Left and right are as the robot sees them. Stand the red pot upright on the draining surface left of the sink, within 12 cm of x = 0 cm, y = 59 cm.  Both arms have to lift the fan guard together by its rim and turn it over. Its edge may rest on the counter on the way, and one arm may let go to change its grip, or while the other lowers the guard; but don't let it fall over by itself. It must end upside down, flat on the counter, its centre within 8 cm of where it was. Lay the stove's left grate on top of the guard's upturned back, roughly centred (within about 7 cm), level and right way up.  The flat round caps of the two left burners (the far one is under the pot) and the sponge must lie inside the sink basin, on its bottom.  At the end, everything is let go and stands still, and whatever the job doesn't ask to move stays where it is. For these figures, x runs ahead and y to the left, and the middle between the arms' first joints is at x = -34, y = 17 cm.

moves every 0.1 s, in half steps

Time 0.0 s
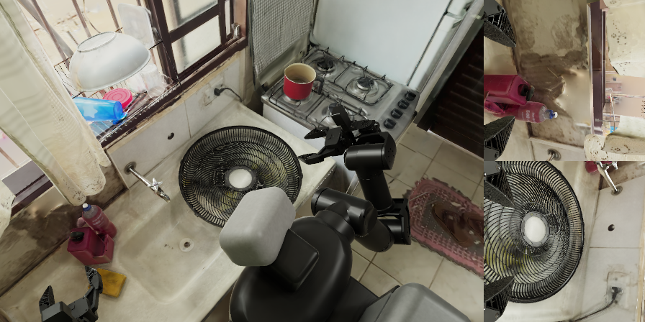C555 R548734424424559527535502594092e611743349 L378730314448525582584499554092e473759247

L506504508494498506500
L513508516487498510500
L528514531480500517500
L535516538474498523500
L545522545473498524500e514496443
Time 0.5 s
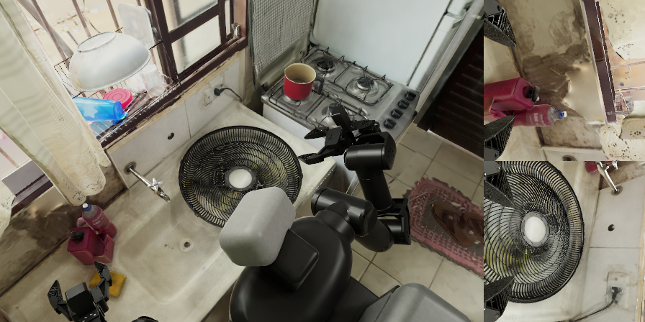C555 R548734424424559527535502594092e611743349 L382733319440529575580519557092e477760242

L548522545473500527500e509492438
L556530540474500528500
L561536538479500530500
L569546530486500528500
L573550520490500527500
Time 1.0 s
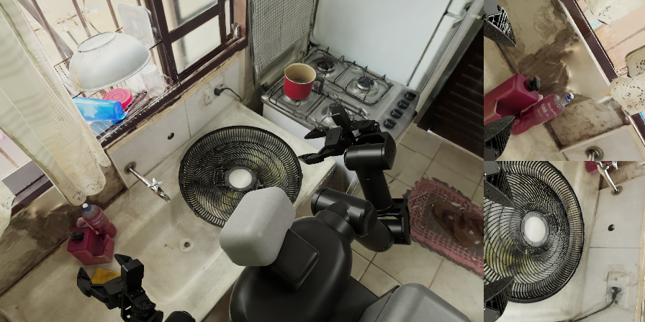C555 R548734424424559527535502594092e611743349 L394738326429522567567551554092e488757227

L557548511493502516500e548476438
L554546500500502511500e548466432
L555540487506500517500
L565558483506500514500
L541546487501498507500
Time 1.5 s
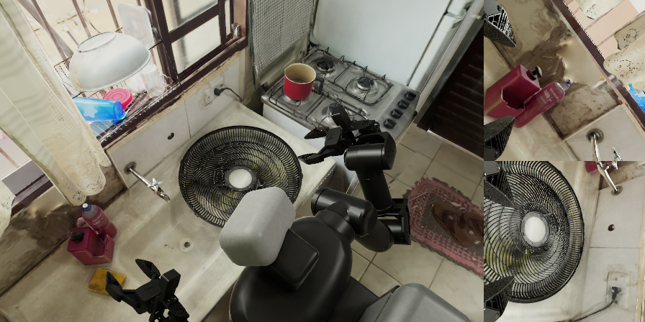C555 R548734424424559527535502594092e611743349 L407747325426509567558559556092e503748211

L535542476508500500500e518462453
L541530465523500500500e519450442
L543550455518500499500
L533550448521500493500
L524546439527502485500
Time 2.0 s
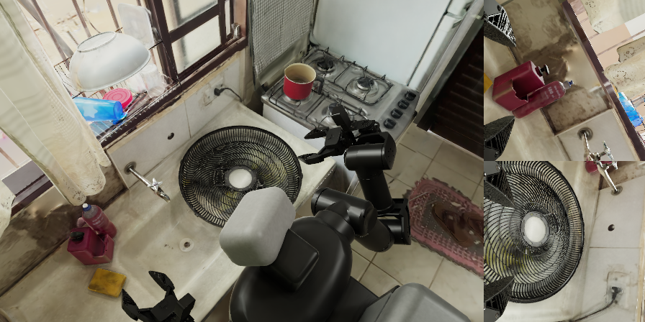C555 R548734424424559527535502594092e611743349 L416753317427497568559546566092e509739201

L511532458514500489500
L500526460511500486500
L499518453524502479500e492476475
L490528448521500473500e490474473
L483526455518500470500
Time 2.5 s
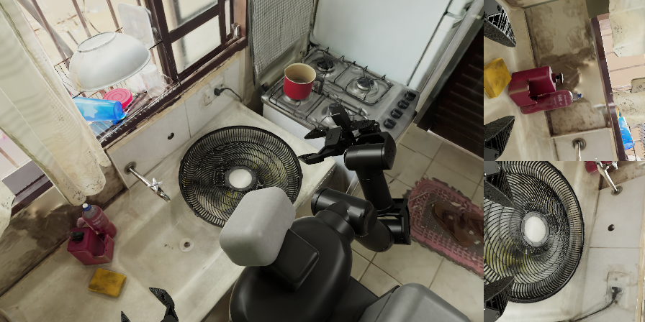C555 R548734424424559527535502594092e611743349 L416760304426498567566517573092e509732194

L477516466518500470500
L470518470514498469500
L468516482510498467500
L465512490510496467500
L465508501507494467500
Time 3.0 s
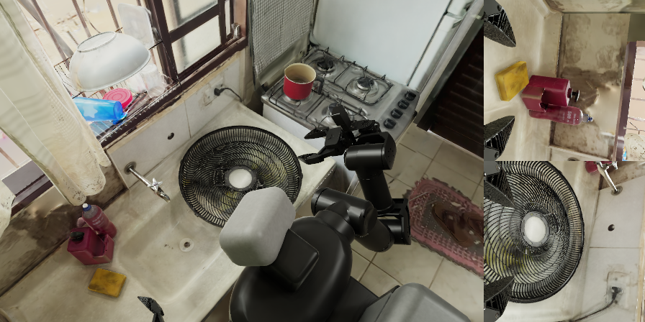C555 R548734424424559527535502594092e611743349 L408766298425514565564487576092e505730192

L463508508501494467500
L463506520497492469500
L463506525493488470500e460540523
L470504535489488472500e453554538
L472502540489486475500
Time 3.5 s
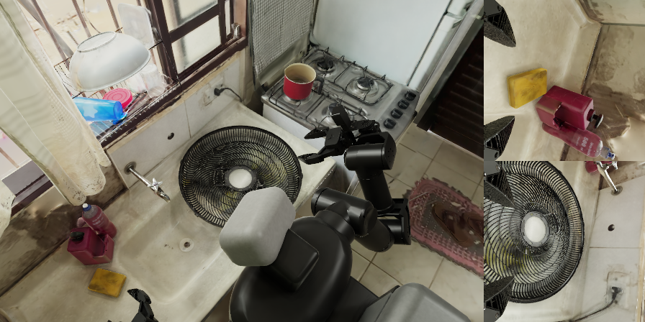C555 R548734424424559527535502594092e611743349 L400772303427542555548475584092e495737197

L477504545484486479500
L482510549479486482500
L483512551479490484500
L483512548482492487500
L487512538484492490500
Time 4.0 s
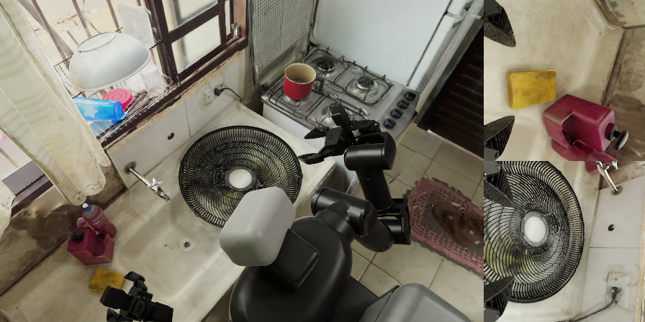C555 R548734424424559527535502594092e611743349 L396777312430562535534486593092e477751216

L491510534487494493500
L493510527489496494500
L494510523493498496500
L496508518494498497500
L499510513493498496500e497512540
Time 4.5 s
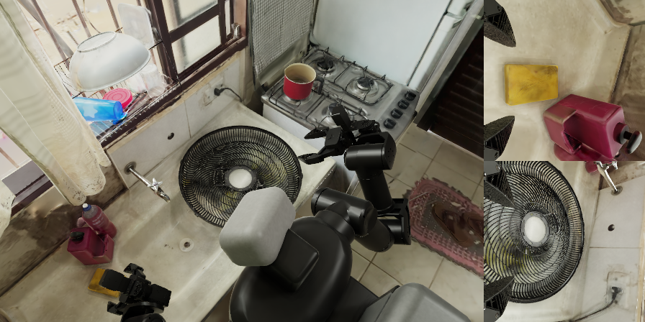C555 R548734424424559527535502594092e611743349 L395780317432568527530493595092e471755228

L497508514493498496500e498512541
L496506513494496497500
L496506513494498497500
L500506508
L500500506
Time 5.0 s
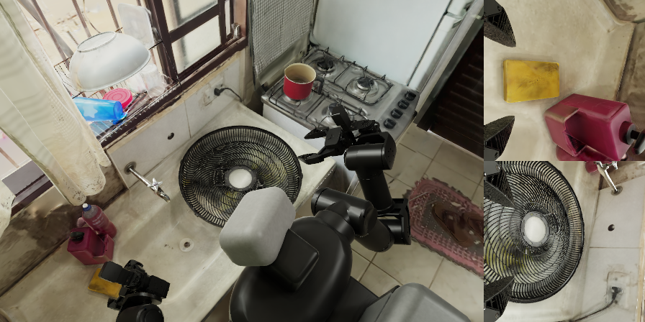C555 R548734424424559527535502594092e611743349 L394781319433571523529496596092e469757235

hold
hold
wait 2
L480516506497496497500
L463526508493494496500
L463524508492494494500
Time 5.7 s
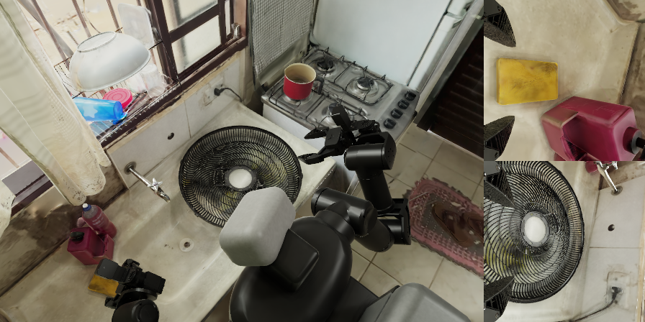C555 R548734424424559527535502594092e611743349 L390785320434573519526499597092e467757238

L472520508496498496500
L479518507
L483518503
L484514501
L487510501
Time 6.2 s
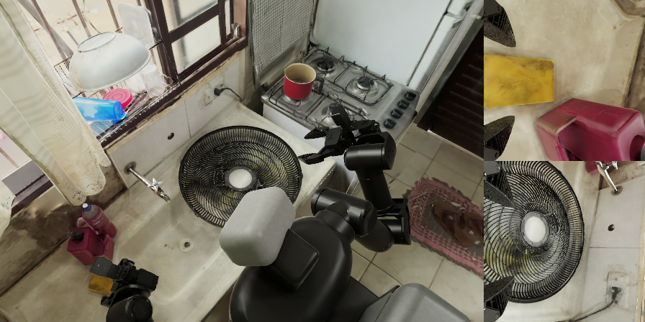C555 R548734424424559527535502594092e611743349 L385789321435574518526500597092e464756241

L487508501
L489508503500498500500
L489508503
L490508504
L494506503
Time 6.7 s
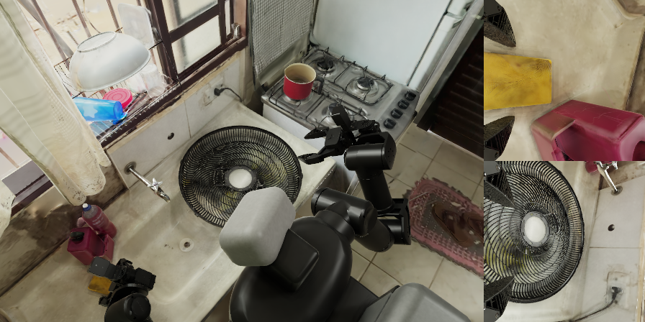C555 R548734424424559527535502594092e611743349 L383791322435574517525500597092e463756242

L497502500
hold
hold
R500500500500500500460 L499498499500500500460
R500500500500500500460 L499498499499500501460
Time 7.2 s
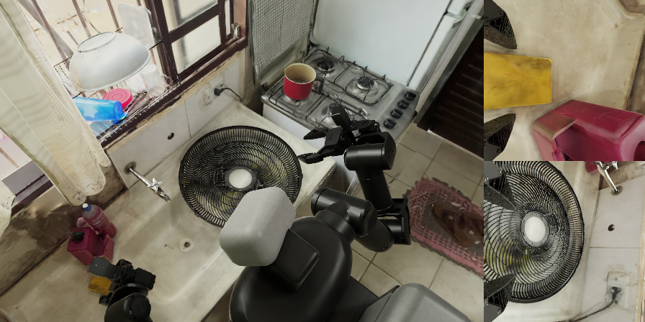C555 R548734424424559527535502594078e611743349 L383792322435574517525500597079e463756242

R500500500500500500460 L499498499499500501465
R500500500500500500471 L500500500500500500482
R500500500500500500485 L501502499500500500490
R500500500500500500492 L501502499500500500490
L500502500500500500490
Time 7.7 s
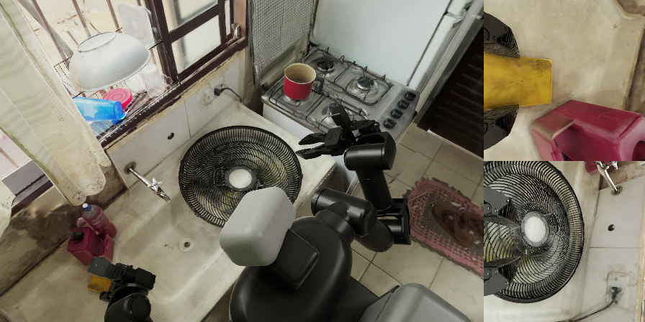C555 R548734424424559527535502594040e611743349 L383791322435574517525500597063e463756241

hold
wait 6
L510482487500506500490
L521466476500514500490
L537460477500524503490
L552460487500532503490
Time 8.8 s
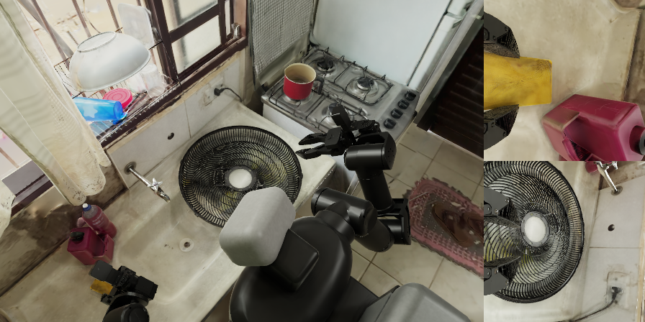C555 R548734424424559527535502594040e611743349 L389786319438574526538499592063e463755235

L540476494499522501490
L535488513499518501490e507502496
L551496534500524500490e507504504
L554498540501524499490
L548500543500522500490
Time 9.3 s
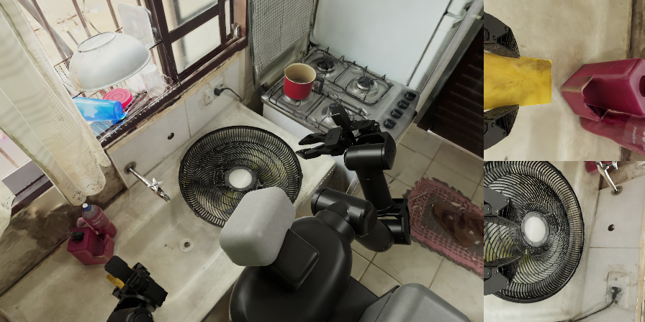C555 R548734424424559527535502594040e611743349 L401784325445575537556500583063e463754232

L548500551499522501490
L551500557501524501490
L532498538501516501490
L530502535500514500490
L537506548500516500490
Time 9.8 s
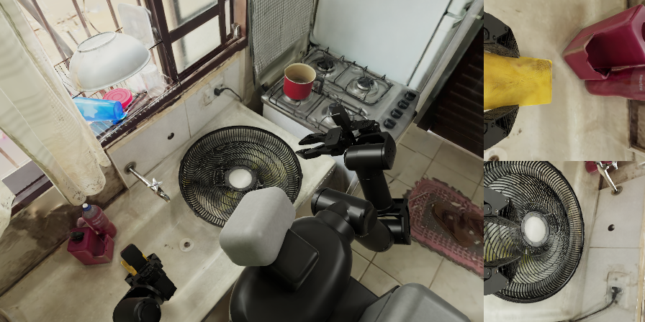C555 R548734424424559527535502594040e611743349 L411785336451574545568500573063e462754235

L549510558500520500490
L534506540500514500490
L531508540500512500490
L535512550501516501490
L549514561501520499490
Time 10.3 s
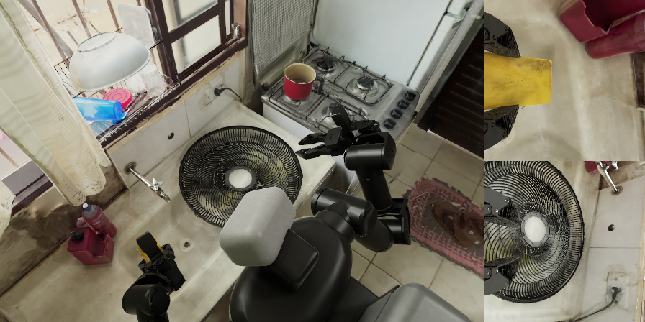C555 R548734424424559527535502594040e611743349 L420789348458574552578500563063e460755241

L531508537500512500490
L530508538500512500490
L537514548500514500490
L547516558500518500490
L531508540500512500490
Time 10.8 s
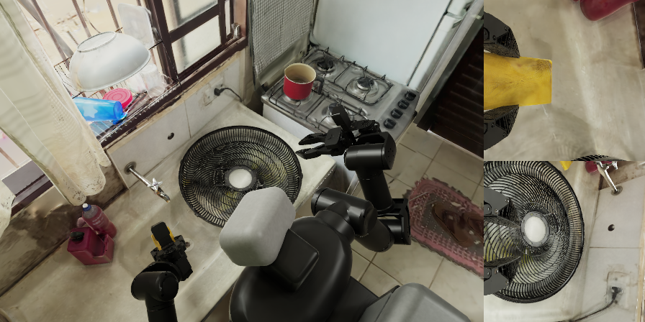C555 R548734424424559527535502594040e611743349 L429793359465575556585500553063e459755247

L530510538501510501490
L537516548501512501490
L551520557501516499490
L531510540501510499490
L528510537500508500490
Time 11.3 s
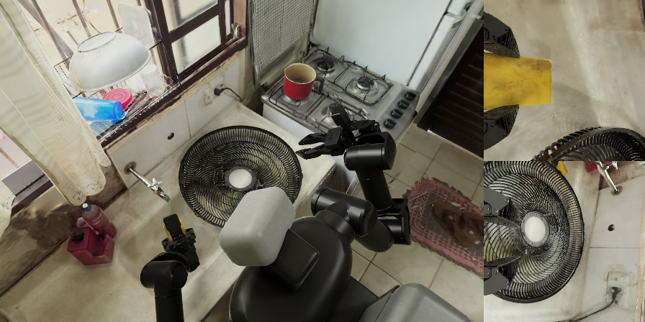C555 R548734424424559527535502594040e611743349 L437797369470574560589500545063e458755253

L537514548500510500490
L551518560501514499490
L531510537501508499490
L531518528500506500490
L538530535501506501490e499496521
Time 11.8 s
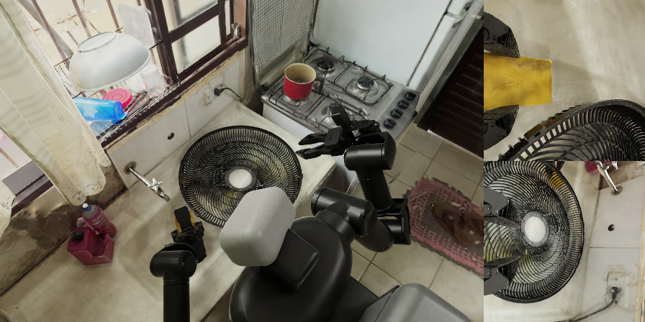C555 R548734424424559527535502594040e611743349 L446802379474574562592500538063e459754260

L552534538500508500490e500496525
L532524524500506500490
L523522511
L520526503
L524530499
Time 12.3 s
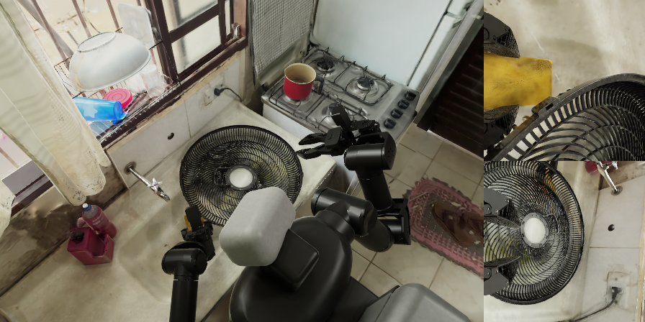C555 R548734424424559527535502594040e611743349 L453810383476574563593500536063e460754262

L520522500
L514516500e494498503
L513514501e492496503
L504512499
L504510499
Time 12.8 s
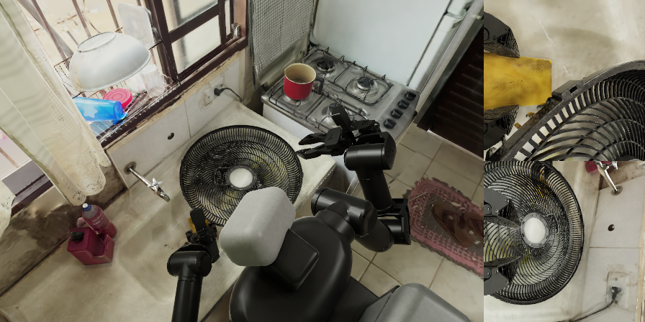C555 R548734424424559527535502594040e611743349 L456814383477574563594500535063e460754262

L506510500
L508512500
L508508500e492496506
L506500503e489494506
hold
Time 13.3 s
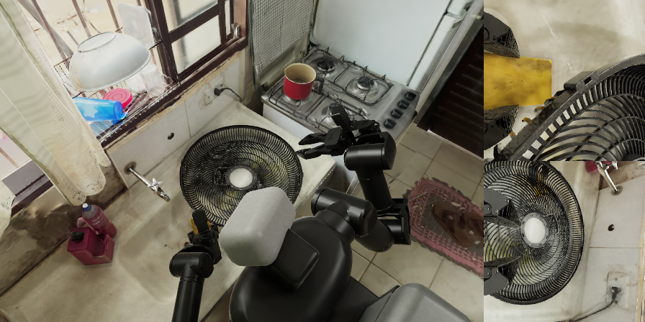C555 R548734424424559527535502594040e611743349 L457816382477574563594499535063e459754262

L496498501
hold
hold
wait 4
L500498500499500501523
L500498500499500501523
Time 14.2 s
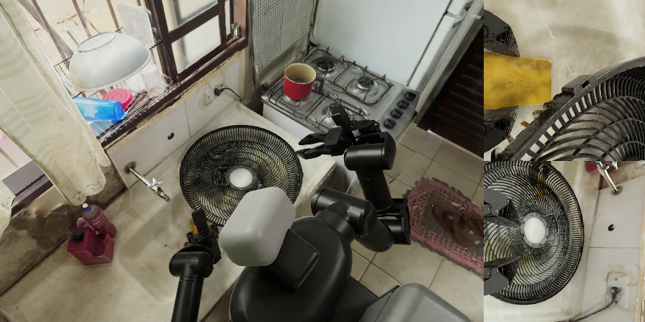C555 R548734424424559527535502594040e611743349 L457816382476574563593500536072e459754262

L503498500500500500518
L503500500500500500507
hold
hold
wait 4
L504456496
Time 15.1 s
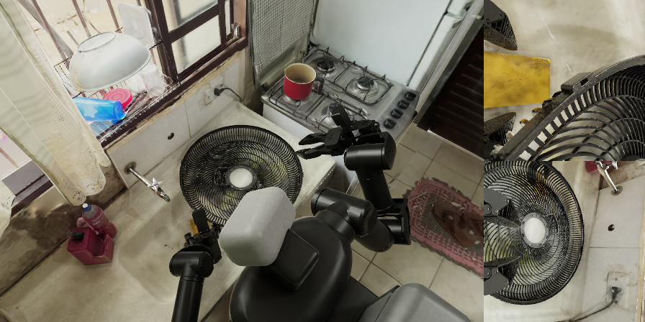C555 R548734424424559527535502594040e611743349 L457815382476575562593501536085e459754262

L510410493
L507380499
L508378500
L508378500
L508380500
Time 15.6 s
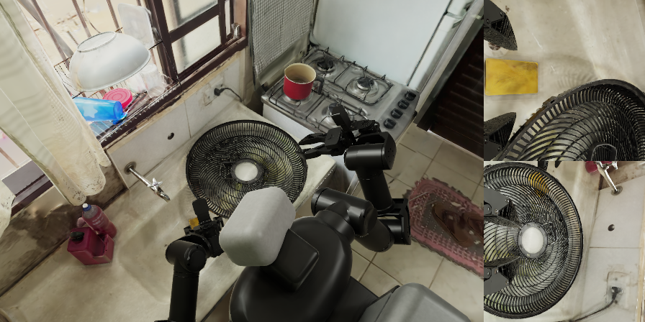C555 R548734424424559527535502594040e611743349 L461788379476575561594501535085e459754265

L506380500
L507382499e484480544
L503428503e477482525
L494474506
hold
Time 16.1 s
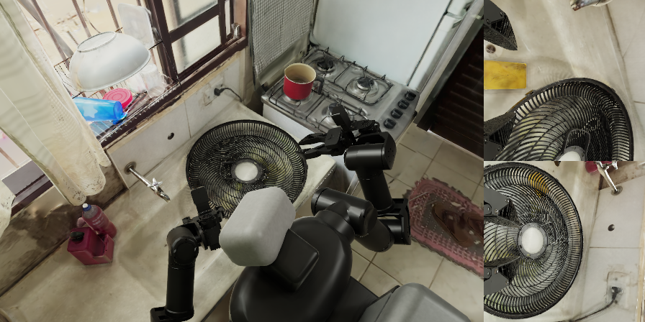C555 R548734424424559527535502594040e611743349 L462771378476574563593500535085e458751272

hold
L500500500500498497500e497500500
L500500503501492493500e494498497
L500502506503486486500e492498494
L504504507503482480500e490498490
L503506508504476476500e487498487
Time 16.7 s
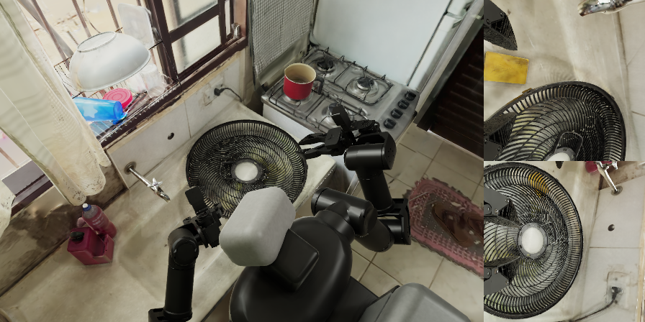C555 R548734424424559527535502594040e611743349 L462771380478575562588488546085e456751271

L499508507506472475500e484496484
L496512504506470475500e483496483
L494514503504470473500e484496484
L490514501503470475500e484496487
L484514499503472477500e484496487
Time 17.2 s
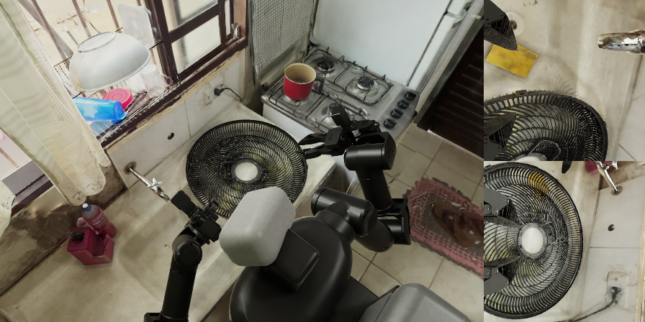C555 R548734424424559527535502594040e611743349 L460774381479578559566467567085e453750267

L486514497503476483500e487496487
L489512497501482487500e490498490
L496508499501490493500e494498494
L497502500500496497500e497500497
hold
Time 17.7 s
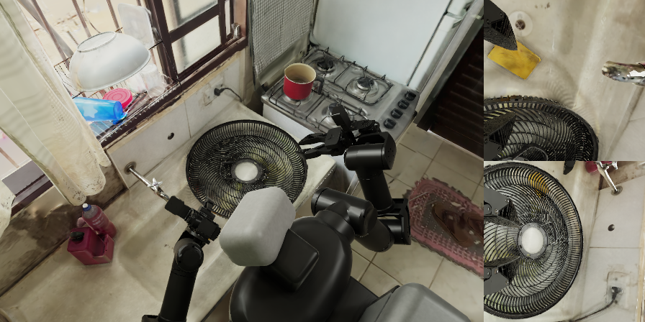C555 R548734424424559527535502594040e611743349 L458776380478579557556462574085e451750265

hold
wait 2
Re501498499
R500506500499498499500e506496497
R501512499499496496500e513492496
R501518496499496493500e518486493
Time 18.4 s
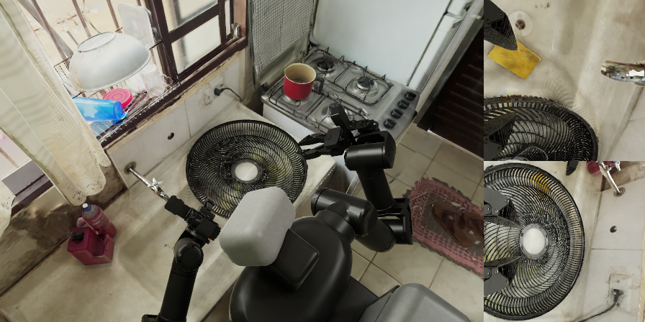C555 R548735424425561525533502594040e613742348 L458776381478579557555462574085e451750265

R503522494497494492500e524480490
R501524493497492492500e530476490
R503528492496492493500e533470487
R501532487494490492500e537464486
R501534487494490492500e540458489
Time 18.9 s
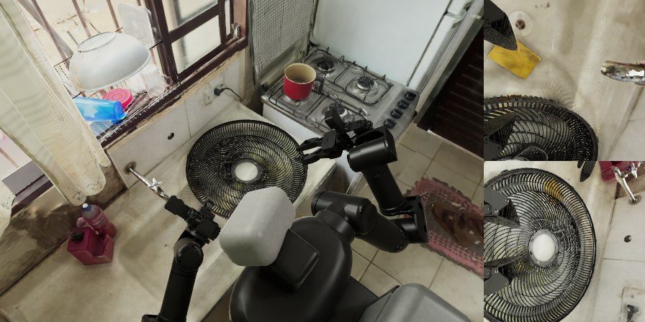C555 R547742421427566518526502597040e620734345 L458776381478579557555462574085e451750265

R497532486493490493500e540454489
R496532482493490496500e540450489
R494530480492492497500e540444489
R493528479489494500500e540440492
R490522479487496501500e537436497
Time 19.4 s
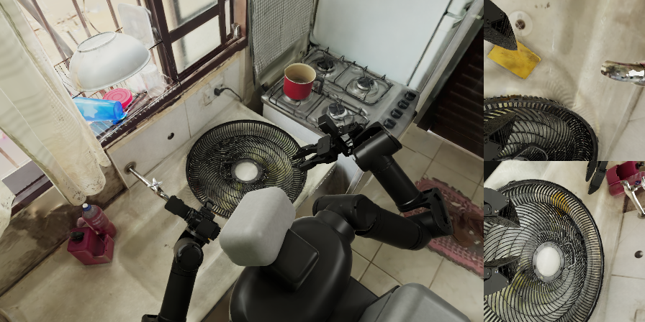C555 R544748416426567507518509598040e630721343 L458776381478579557555462574085e451750265

R487520479486500503500e534432497
R486516480487502504500e531430500
R487514484486506506500e527428501
R487512490482510507500e524428507
R487510496480514506500e518428513
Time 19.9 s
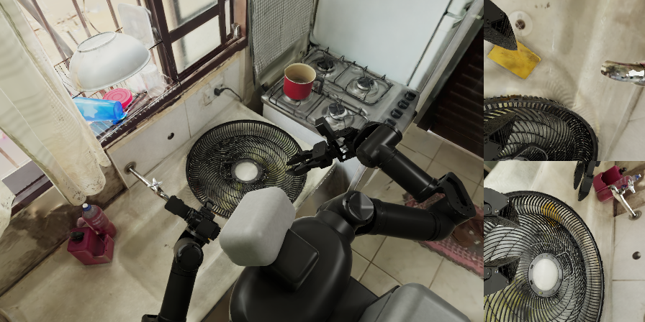C555 R539750413422562503522523595040e637704344 L458776381478579557555462574085e451750265

R489510503480520506500e514428514
R493510510480524506500e510428516
R499514518477528503500e507430518
R504518527476532501500e501434524
R510522533477534500500e499440524
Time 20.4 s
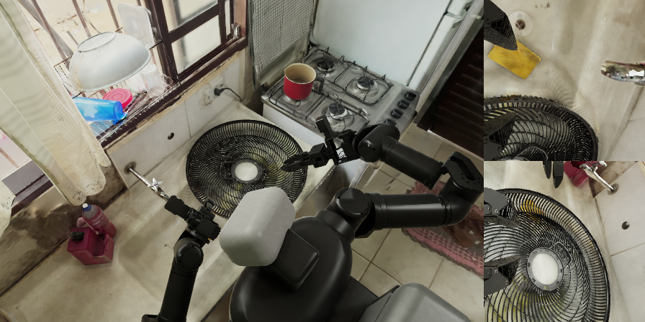C555 R536752418420559511542542580040e638687349 L458776381478579557555462574085e451750265

R518530535477536497500e496444524
R525534537476538493500e493446527
R532540535476538490500e491452528
R538542535479536490500e489458528
R544548533477536489500e487462527
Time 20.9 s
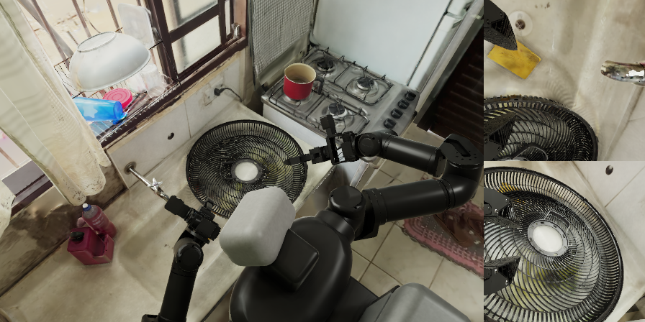C555 R543761428430567525568552551040e636675356 L458776381478579557555462574085e451750265

R548550528479534487500e487466527
R548548523482532487500e487472524
R548544517483530486500e489476523
R544540513484526487500e489480520
R540534509486520489500e490484518
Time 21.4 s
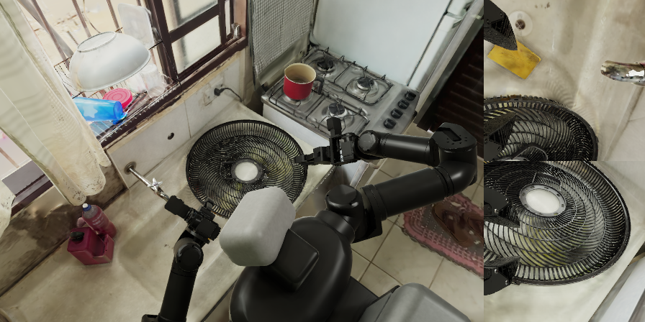C555 R555772433446578530584550522040e634669361 L458776381478579557555462574085e451750265

R534530506489516491500e491488514
R525520506493512493500e494492511
R516514501494508494500e497496506
R507506501e499498501
hold
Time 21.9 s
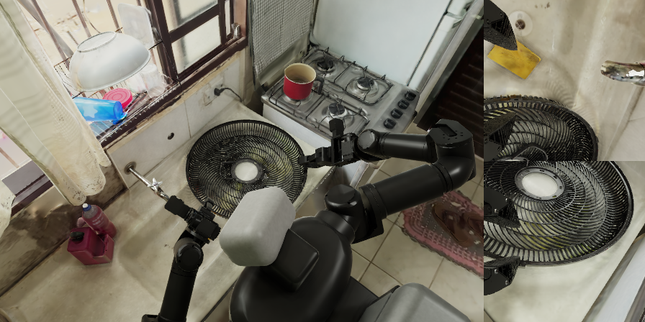C555 R559775434451582530587547513040e632667363 L458776381478579557555462574085e451750265

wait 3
R514496520e497500506
R538486555e493500518
R545480568e491500520
R525486542e494500511
R504496510
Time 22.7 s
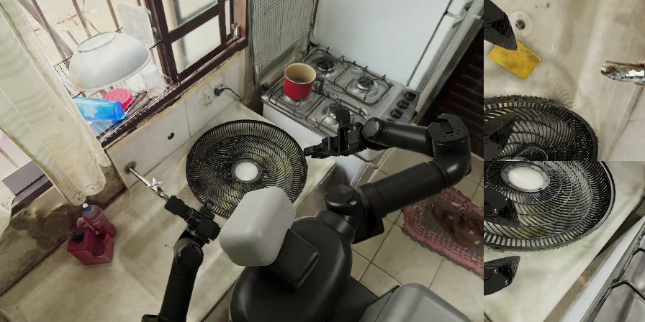C555 R566773444452582531588547513040e631668367 L458776381478579557555462574085e451750265

hold
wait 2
R486530508e494516523
R463584523e479544561
R459600521e473552569
R479558504e483528537
